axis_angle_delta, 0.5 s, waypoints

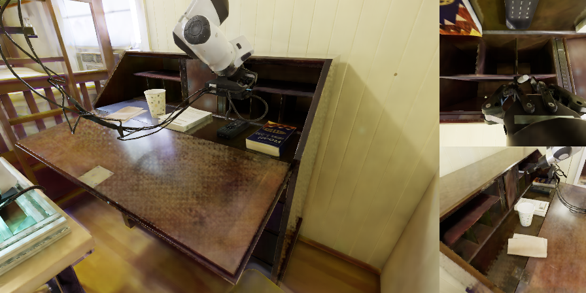R 725 -330 152, 86 2 -51, -2 100 0, 44. Camera -11 -696 307, 74 49 -46, 55 -83 0

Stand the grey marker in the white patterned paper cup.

position: 0.0 0.0 -0.1; rotation: 0.10 0.03 -0.99 0.4; gripper: 0.4
